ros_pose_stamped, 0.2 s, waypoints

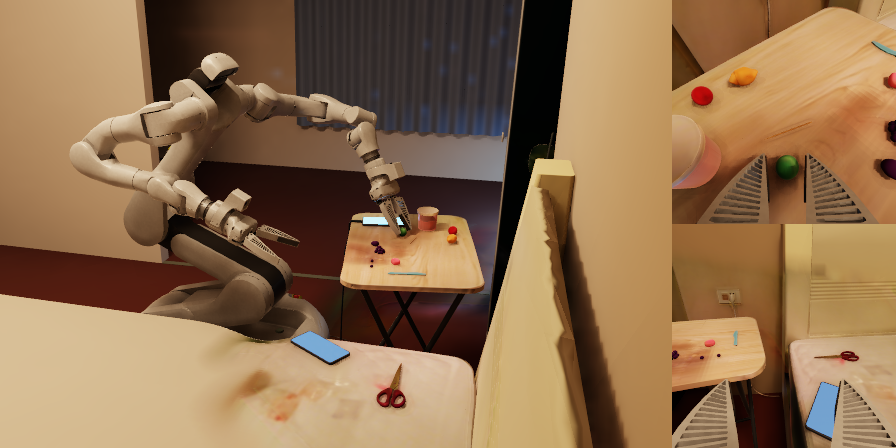R 339 -255 211, 93 0 -36, 1 -100 1, 119. L 550 192 148, 50 -25 -83, -45 -89 -1, 43. Camera 1023 -1728 880, -32 88 -34, 94 34 0
right_pose: {position: {x: 0.3391, y: -0.2549, z: 0.2109}, orientation: {x: 0.825, y: 0.006, z: 0.565, w: 0.003}}
right_gripper: {position: 0.1192}
left_pose: {position: {x: 0.5504, y: 0.1920, z: 0.1483}, orientation: {x: 0.929, y: -0.224, z: 0.287, w: 0.063}}
left_gripper: {position: 0.0426}

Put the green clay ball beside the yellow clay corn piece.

left_pose: {position: {x: 0.5497, y: 0.1906, z: 0.1461}, orientation: {x: 0.931, y: -0.219, z: 0.284, w: 0.067}}
left_gripper: {position: 0.0439}
